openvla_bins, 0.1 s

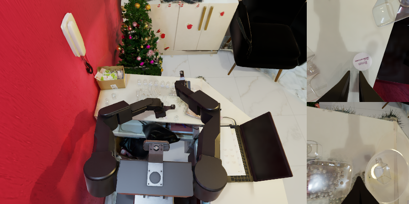R 224 -102 1358, 29 5 95, 95 -7 -29, 0. L 62 93 1311, 25 46 85, 12 86 -49, 14. Camera 1211, 1 -48 -88

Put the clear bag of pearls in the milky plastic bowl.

128 128 128 128 128 128 0 128 129 127 126 113 134 102
